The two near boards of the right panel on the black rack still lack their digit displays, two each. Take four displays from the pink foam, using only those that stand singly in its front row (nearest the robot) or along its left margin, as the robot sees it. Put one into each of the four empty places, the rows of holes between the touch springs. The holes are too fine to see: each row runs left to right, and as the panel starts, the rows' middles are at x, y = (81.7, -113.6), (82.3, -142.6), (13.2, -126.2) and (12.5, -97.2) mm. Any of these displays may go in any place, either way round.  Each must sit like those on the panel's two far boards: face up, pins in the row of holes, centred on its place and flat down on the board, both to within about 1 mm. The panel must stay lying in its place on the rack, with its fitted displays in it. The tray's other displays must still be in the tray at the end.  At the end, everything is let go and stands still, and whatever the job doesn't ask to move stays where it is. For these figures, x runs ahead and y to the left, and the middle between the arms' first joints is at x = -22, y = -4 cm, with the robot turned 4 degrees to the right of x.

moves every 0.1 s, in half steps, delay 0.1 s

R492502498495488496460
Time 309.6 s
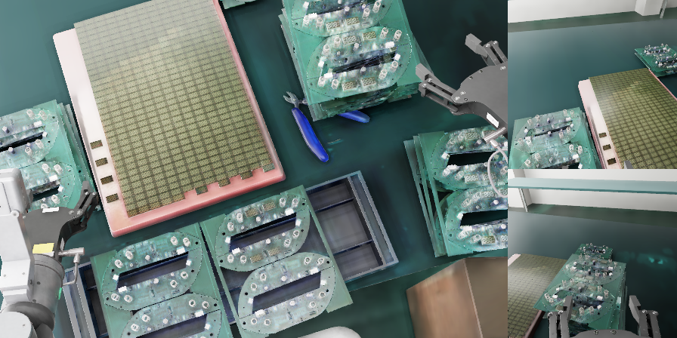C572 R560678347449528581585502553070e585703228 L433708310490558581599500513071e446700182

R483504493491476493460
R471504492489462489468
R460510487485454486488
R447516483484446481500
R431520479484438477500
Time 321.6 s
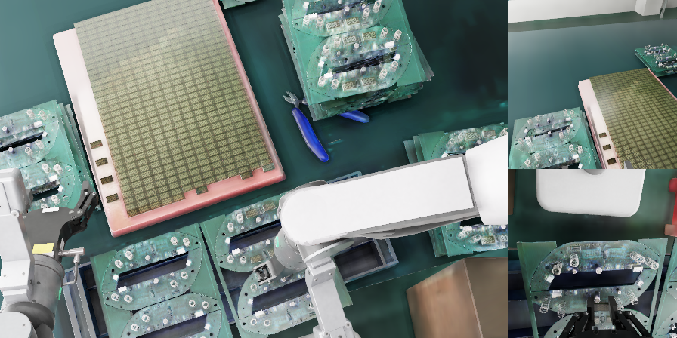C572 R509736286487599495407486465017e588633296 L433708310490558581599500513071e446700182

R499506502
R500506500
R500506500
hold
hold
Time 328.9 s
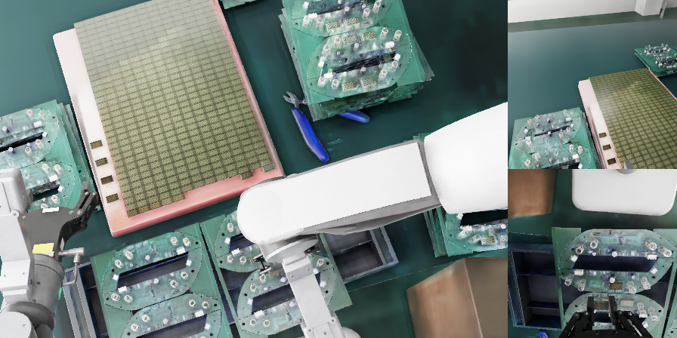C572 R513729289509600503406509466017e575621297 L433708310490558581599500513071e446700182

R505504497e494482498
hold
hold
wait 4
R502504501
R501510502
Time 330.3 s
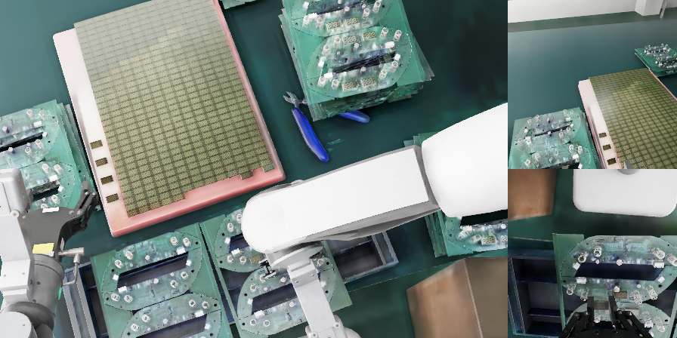C572 R515732289509600503406509466017e574620297 L433708310490558581599500513071e446700182

R502514501
R500510500
R500508500
R502510501
R502508501
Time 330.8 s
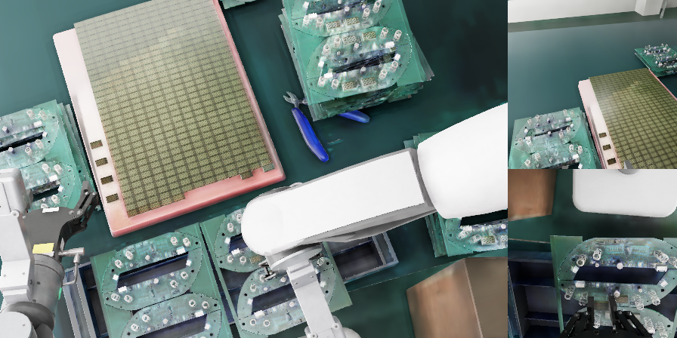C572 R515734288509600503406509466017e573622297 L433708310490558581599500513071e446700182

R502506501
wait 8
R500502500
hold
R500502500
R500502500
R500504500
R500504500
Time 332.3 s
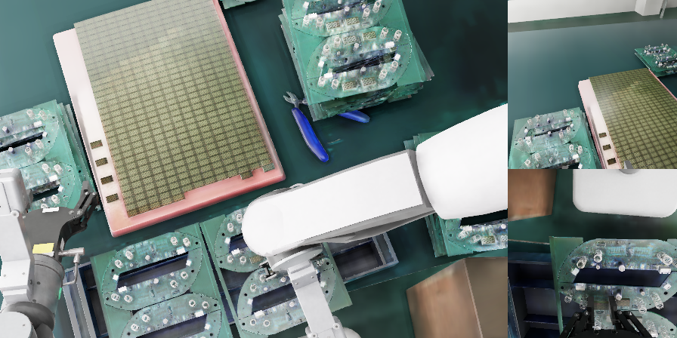C572 R515736289509600503406509466017e573623298 L433708310490558581599500513071e446700182

hold
R500504500
R500506500
R500508500
R500506500
hold
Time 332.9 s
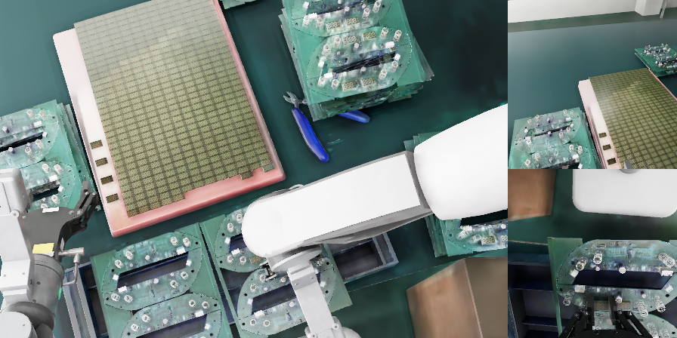C572 R515737289509600503406509466017e573623298 L433708310490558581599500513071e446700182

hold
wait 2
R500500500500500500504
R498498499
R498494501
R497490503
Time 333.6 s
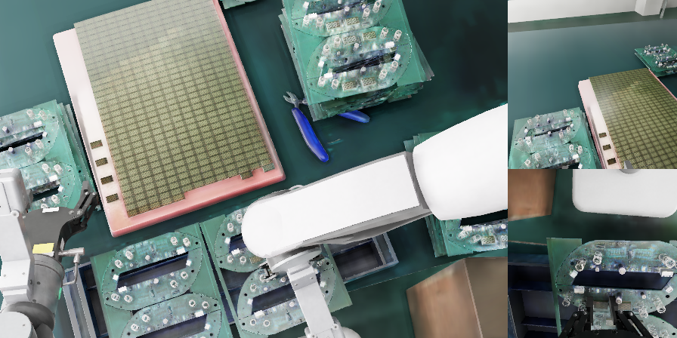C572 R515738289509600503406509466019e573624298 L433708310490558581599500513071e446700182

R495482505
R490476506
R490470506
R493464504
R492458512
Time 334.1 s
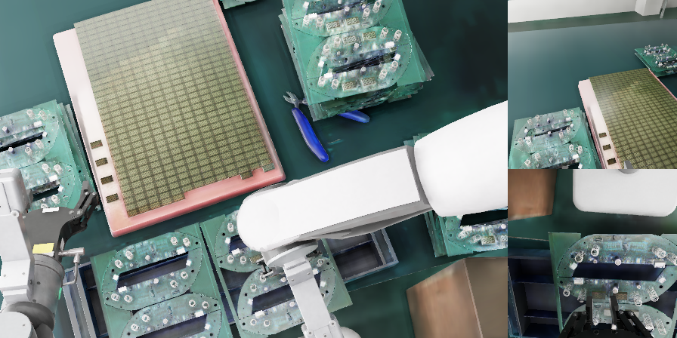C572 R514733289509600503406510466020e573621297 L433708310490558581599500513071e446700182

R490452522
R477468552501500504500
R466484578500500506500e486490498
R458496600500502506500e475504501
R453498609498502506500
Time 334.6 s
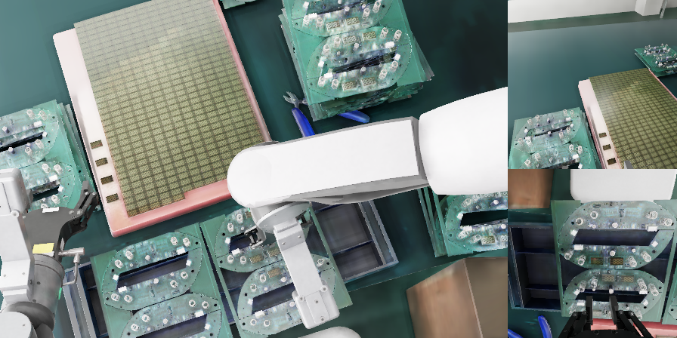C572 R509726300507600502406507465020e572618297 L433708310490558581599500513071e446700182

R451506609498502508500
R451514603498502508500
R466540569
R479562540499502504500
R493564510
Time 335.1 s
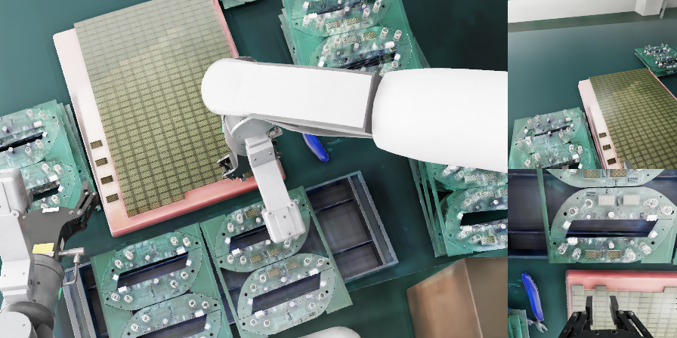C572 R498731324501600501406502466020e563626298 L433708310490558581599500513071e446700182

R502556501498502501500e496548501
R501536496e502534501
R498522493
R498506499
hold
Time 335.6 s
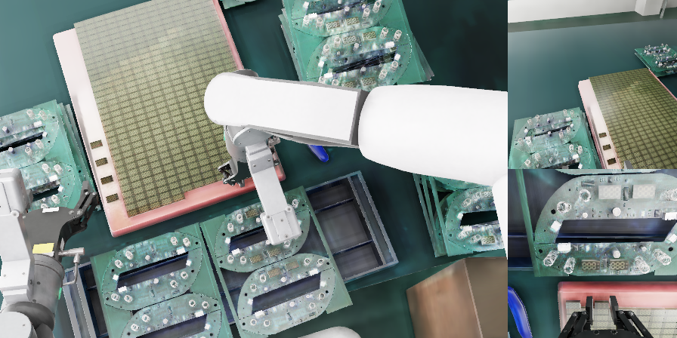C572 R498741325501600500406501467020e561634298 L433708310490558581599500513071e446700182

hold
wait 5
R499504502500500500506
R499506502500500500506
R500508500
R501508498
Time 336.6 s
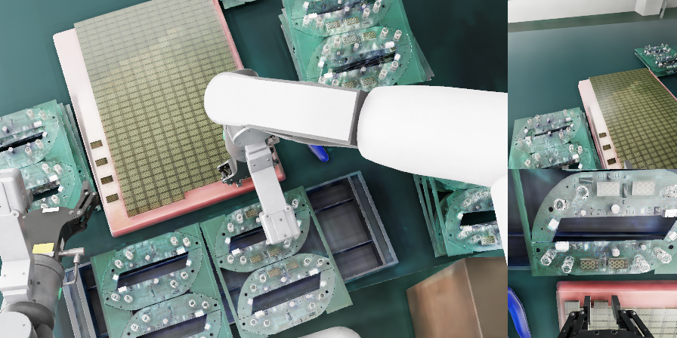C572 R498742325500600500405500467025e560635298 L433708310490558581599500513071e446700182

R501508498
R501508498
R502506499
R502504499
hold
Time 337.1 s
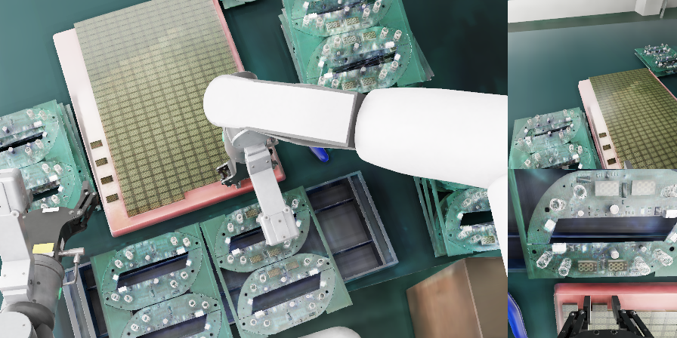C572 R498743325500600500406500467025e560635298 L433708310490558581599500513071e446700182

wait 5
R500500500500500500489
R500500500500500500489
R500500500500500500492
hold
R500498500
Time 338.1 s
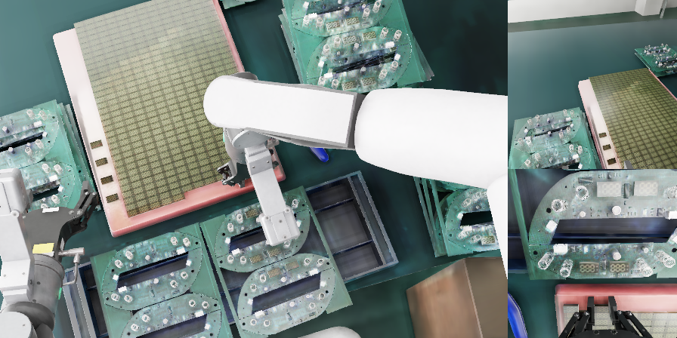C572 R498743325500600500406500467017e560635297 L433708310490558581599500513071e446700182

R500496500
R500492500
R500490500
R500488500
R500488500
R499486502
R499486502
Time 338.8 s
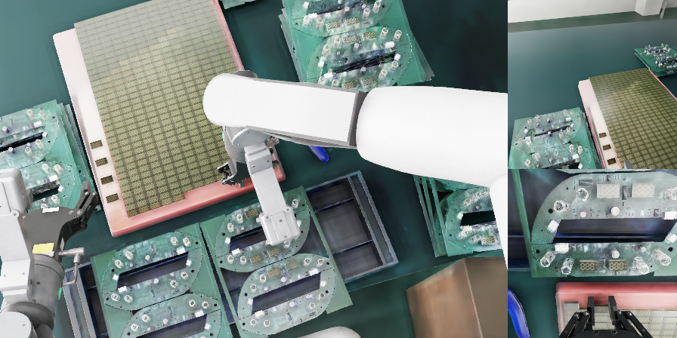C572 R498742325500600500406500467016e560634298 L433708310490558581599500513071e446700182

R499480502
R499474502
R499456502
R500442500
R509442474
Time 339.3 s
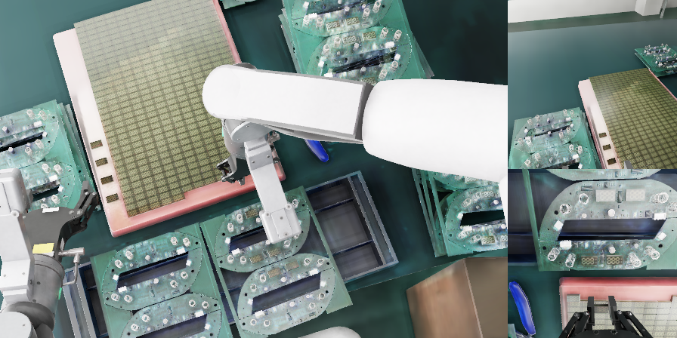C572 R498737324501600500406500467016e561631298 L433708310490558581599500513071e446700182

R519450445502500501500
R531472411501498498500
R536486394e554484499
R541496383e551492497
R541496383501498498500
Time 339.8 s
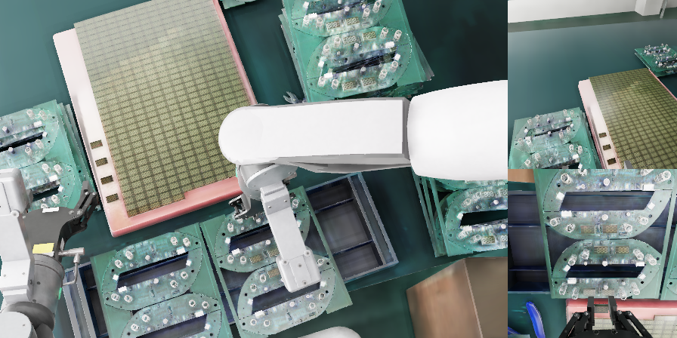C572 R504728305501600501406502467017e572623298 L433708310490558581599500513071e446700182

R542496387
R541498389
R537498402501498498500
R534498416
R526502437
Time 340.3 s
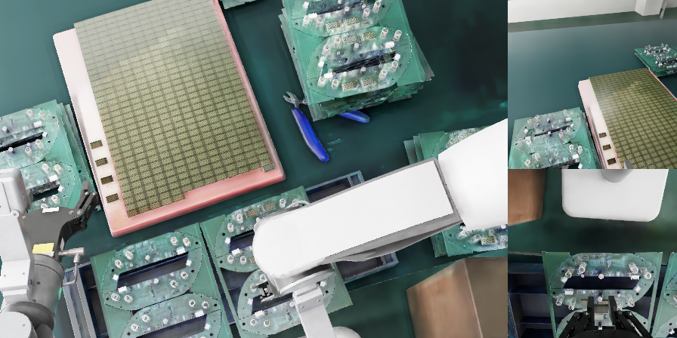C572 R513728278503600501406503466017e578622297 L433708310490558581599500513071e446700182

R520504450e485488500
R513508468e482484499
R508508486
R505504497
hold
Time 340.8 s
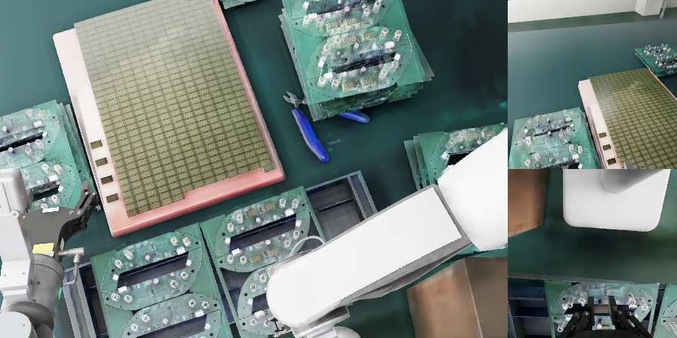C572 R517729269503600501406503466017e577620297 L433708310490558581599500513071e446700182

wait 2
R502504501
R503510503
R506514502
R504510501
R502510501
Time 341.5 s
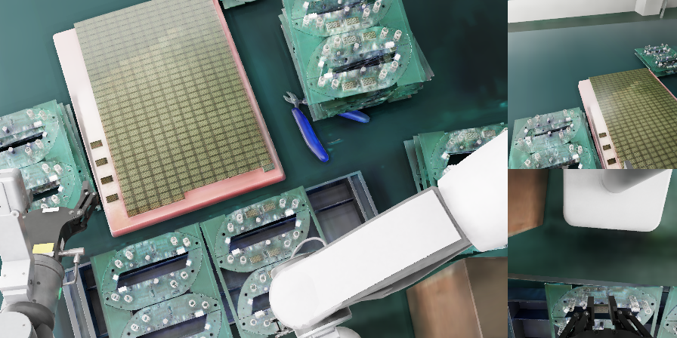C572 R517731269503600502406503465017e576621297 L433708310490558581599500513071e446700182

R500512500
R502512501
R500512500
R500514500
R501510498
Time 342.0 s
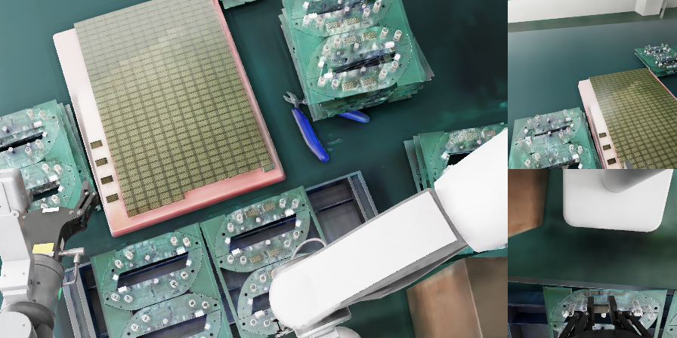C572 R518734270503600501406503466017e576622297 L433708310490558581599500513071e446700182

R502508501
R501508504
R501508504
R500504500
hold
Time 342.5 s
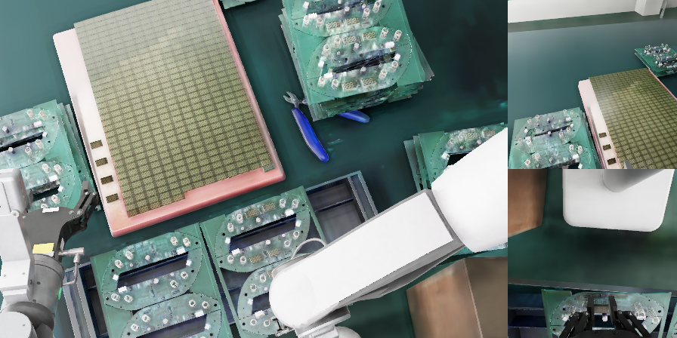C572 R518735270503600502406503466017e576623298 L433708310490558581599500513071e446700182

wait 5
R500502500
hold
R500502500
R499502502
R500504500
R500504500
hold
R500504500
R500506500
R500506500
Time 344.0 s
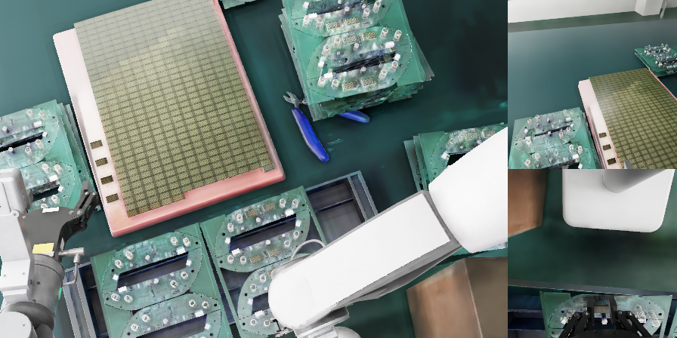C572 R518737270503600501406503466017e575624298 L433708310490558581599500513071e446700182

R499506502
R500506500
Re502512501
Re504512501
hold
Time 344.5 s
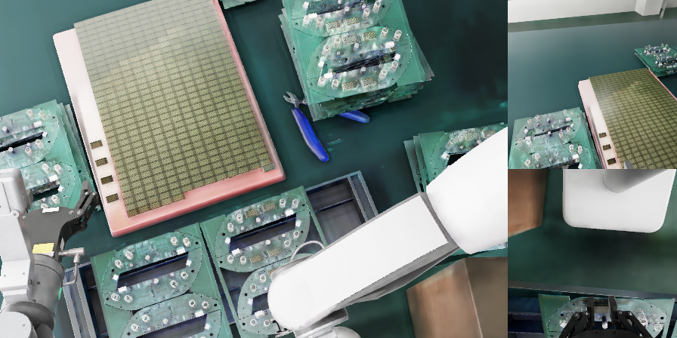C572 R518738270503600502406503465017e575625298 L433708310490558581599500513071e446700182

hold
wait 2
R500498500501500498504
hold
R498494499
R501492498
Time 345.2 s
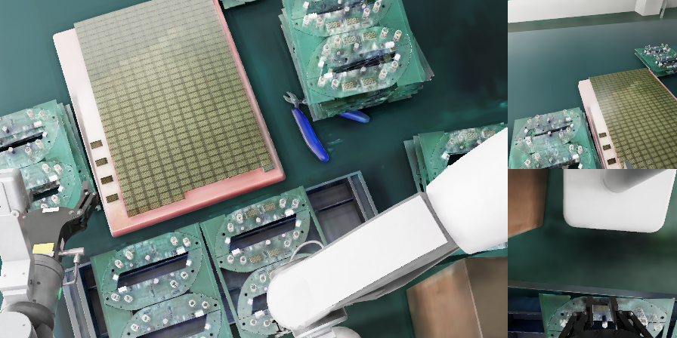C572 R518738270504600501406504466020e575626298 L433708310490558581599500513071e446700182

R501484498
R499478498
R498470499
R500468500
R497460510
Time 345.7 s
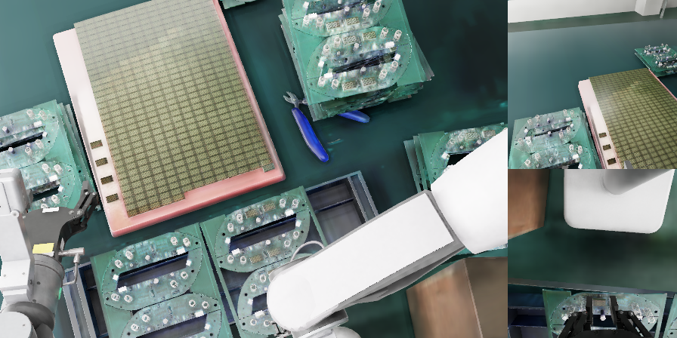C572 R518733269504600501406504466020e576623297 L433708310490558581599500513071e446700182

R497454518
R489468553
R484486579501502502500e510474494
R481496605e507482496
R484498618
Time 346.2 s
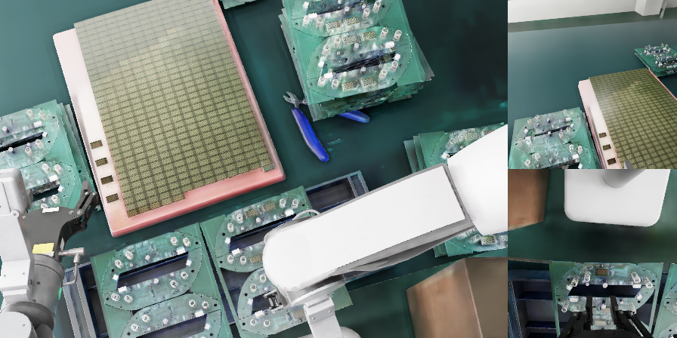C572 R516727277503600500406503465020e579618296 L433708310490558581599500513071e446700182

R480498623501502502500
R481498621
R481500619
R478502616499502502500
R477508612
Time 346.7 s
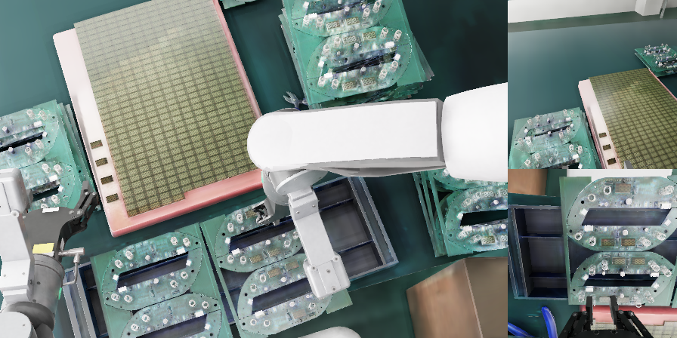C572 R511726309502600500406502465020e577620297 L433708310490558581599500513071e446700182

R480516609
R486542573e469556508
R491562541500502500500e478564504
R496568507
R496554499
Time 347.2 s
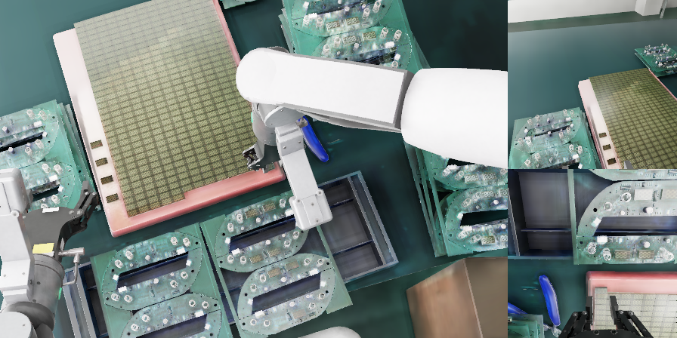C572 R507735328501600500406501467020e570629298 L433708310490558581599500513071e446700182

R497534495
R499522498
R500510500
R500504500
hold
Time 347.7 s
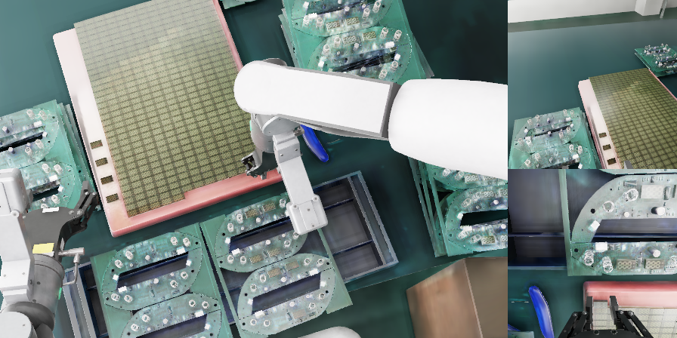C572 R507741328500600500406500467020e568634298 L433708310490558581599500513071e446700182

hold
R500504500502500501507
R500508500502500501507
R501510498
R502510501
R499508502
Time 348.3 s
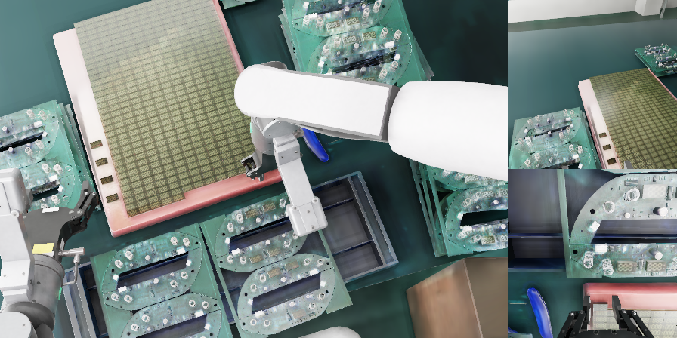C572 R507742328500600500406500467026e568635298 L433708310490558581599500513071e446700182

R500506500
hold
hold
hold
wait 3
R500500500500500500488
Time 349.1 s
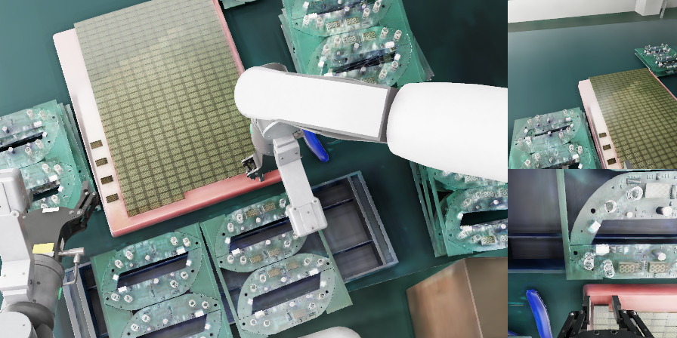C572 R507743328500600500406500467026e567635298 L433708310490558581599500513071e446700182

R500500500500500500488
R500500500500500500492
hold
R500498500
R500496500
R500494500
R500490500
